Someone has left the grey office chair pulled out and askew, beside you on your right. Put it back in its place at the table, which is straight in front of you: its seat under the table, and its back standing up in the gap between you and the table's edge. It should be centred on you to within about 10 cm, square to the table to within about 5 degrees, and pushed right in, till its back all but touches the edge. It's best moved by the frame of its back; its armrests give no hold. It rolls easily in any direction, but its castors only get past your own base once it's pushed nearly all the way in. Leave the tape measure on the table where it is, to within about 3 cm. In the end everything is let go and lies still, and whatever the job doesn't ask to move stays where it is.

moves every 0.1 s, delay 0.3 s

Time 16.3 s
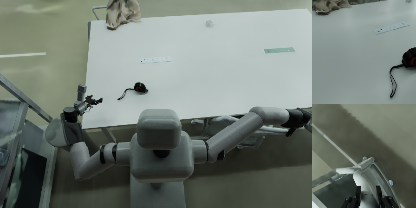C561 R723778352533594496434520427025e627692338 L401776413529556577594498466070e410754287

R496502536500490497500
R492502533499491497500e488505519
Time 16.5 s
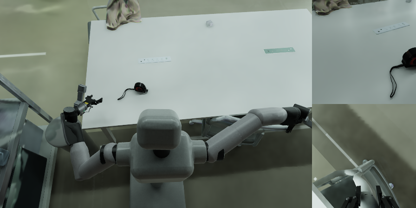C561 R725778359535593497440520423025e627696338 L401776413529556577594498466070e410754287

R490502531499492498500e486503521
R488501527499492498500
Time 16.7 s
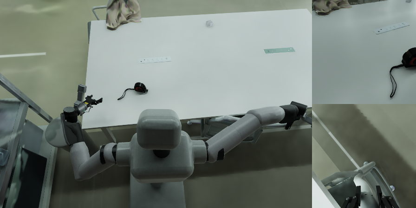C561 R725778365538592499445521419025e626698339 L401776413529556577594498466070e410754287

R487502524500493499500
R486501519500495500500
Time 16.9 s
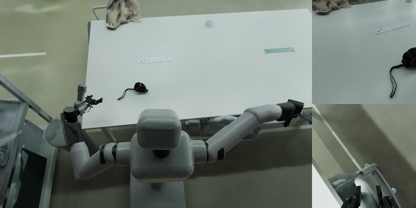C561 R724778370540591500450522417025e624698342 L401776413529556577594498466070e410754287

R487501516500496500500
R489501513500497499500
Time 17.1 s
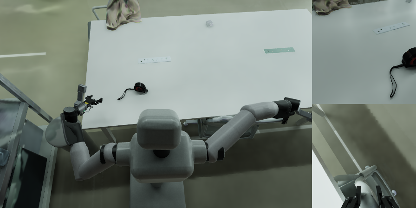C561 R723778374542591502454523414025e622698346 L401776413529556577594498466070e410754287

R491501512
R493501509
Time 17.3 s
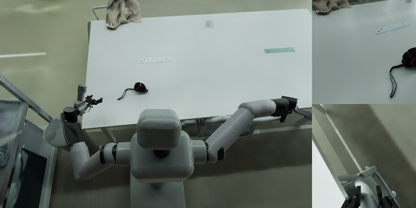C561 R720778377543590503457523413025e619697349 L401776413529556577594498466070e410754287

R495501507
R497500506
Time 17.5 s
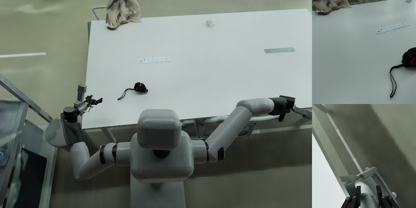C561 R719778378543590503458523412025e617696351 L401776413529556577594498466070e410754287

R498500505
R498500505
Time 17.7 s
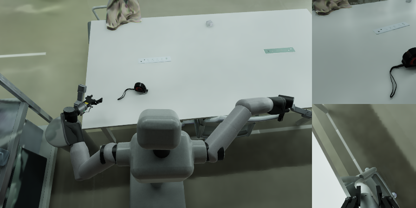C561 R718778379544590503458523412025e616696351 L401776413529556577594498466070e410754287

R498500505
R498500505
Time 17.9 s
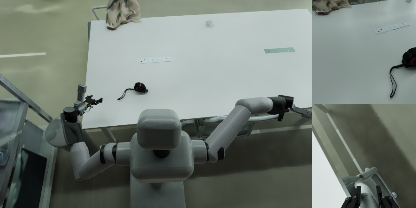C561 R718778379544590503458523412025e616696352 L401776413529556577594498466070e410754287

R498500505
R493500507500496501500
R489500509500493501500
R483501512500495505500
R480501514500497508500
R477501515500497510500
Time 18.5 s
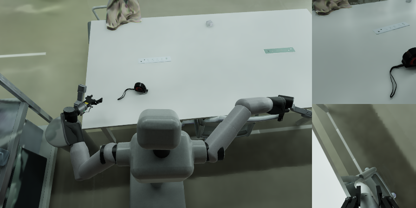C561 R717778379544590503461522411025e616695352 L401776413529556577594498466070e410754287

R475501514501496511500
R473500512501497512500
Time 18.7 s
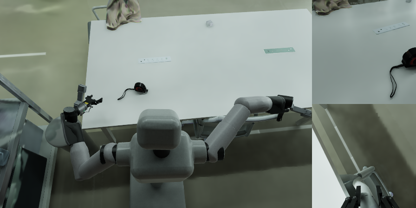C561 R715778379541591502462519410026e615694353 L401776413529556577594498466070e410754287

R472500510501498513500
R470500507501498514500
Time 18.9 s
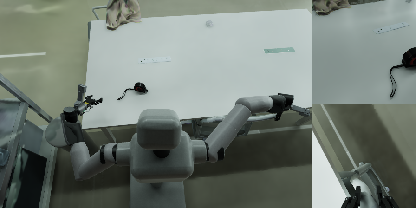C561 R711779380534594501462515409026e616694352 L401776413529556577594498466070e410754287

R470499505501498514500
R467499503501499514500
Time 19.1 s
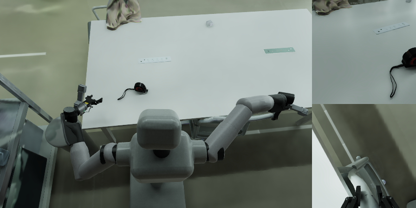C561 R705779381526597501462511408026e616693351 L401776413529556577594498466070e410754287

R466499503501499514500
R462499503501499512500
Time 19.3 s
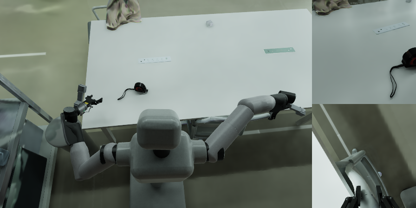C561 R699779381516599500462506408026e617692350 L401776413529556577594498466070e410754287

R460499504501499510500e483484515
R456499503501500508500e474480521
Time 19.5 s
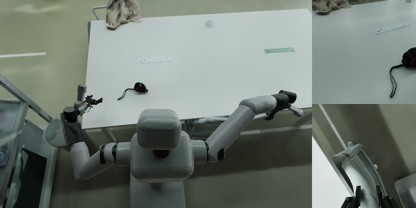C561 R693779380507600499462501408026e618690349 L401776413529556577594498466070e410754287

R455499503501499506500
R453498502500499505500
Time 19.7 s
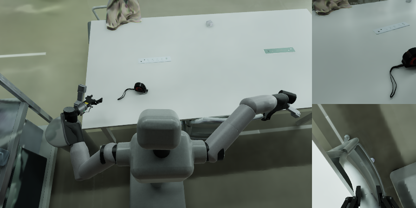C561 R686779379499600498462498408026e616688350 L401776413529556577594498466070e410754287

R452498500500500506500
R453498499500500506500
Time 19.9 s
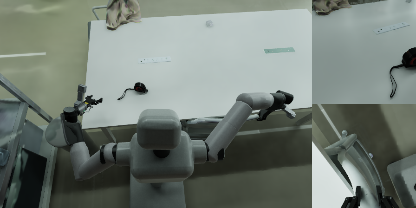C561 R678779378494600498462497408026e611684354 L401776413529556577594498466070e410754287

R453499499500500506500
R453499499500500506500
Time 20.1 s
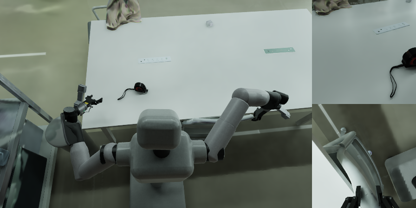C561 R669779378491600498462495408026e605680357 L401776413529556577594498466070e410754287

R453499499500500506500
R452499499500500507500
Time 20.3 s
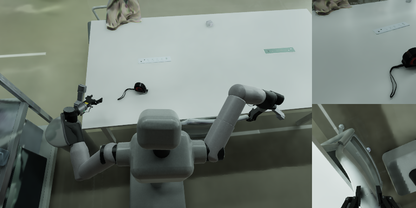C561 R660779377487599498462493408025e600676359 L401776413529556577594498466070e410754287

R452499500500500508500
R451500500500500508500
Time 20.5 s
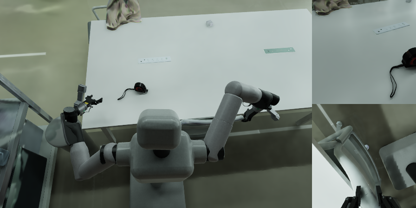C561 R651779375483599497462491408025e595673361 L401776413529556577594498466070e410754287

R451500501501500508500e485482497
R451499500500500509500e489482495
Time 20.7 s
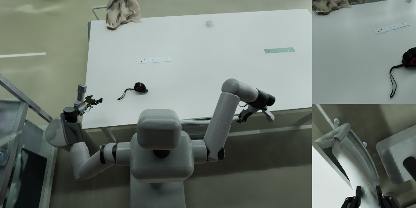C561 R643779374479598496462488408025e591671362 L401776413529556577594498466070e410754287

R452499501500501510500
R453499500500501510500
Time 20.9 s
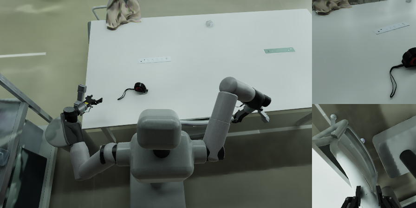C561 R634779373475597496462486409025e588668362 L401776413529556577594498466070e410754287

R455499500500501511500
R456499499499501511500
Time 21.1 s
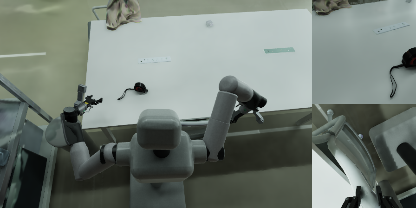C561 R625779372469595495462483409025e586665361 L401776413529556577594498466070e410754287

R457500499499501511500
R459500499499502510500
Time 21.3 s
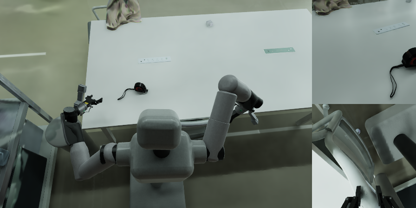C561 R616778372463593495462480410025e584663360 L401776413529556577594498466070e410754287

R459499498498502511500
R459499498498502511500
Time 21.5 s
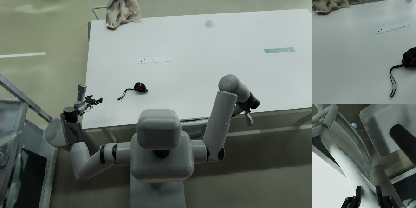C561 R608778371456590494463476410025e584661359 L401776413529556577594498466070e410754287

R459499498498502511500e498501501
R460499498498503511500e498503503
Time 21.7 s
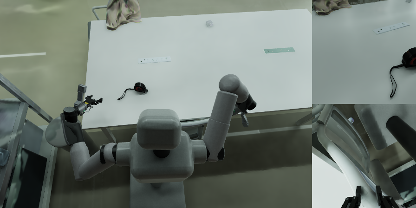C561 R601778370450587493463472411025e584661359 L401776413529556577594498466070e410754287

R461500498497502511500
R464500497497502510500
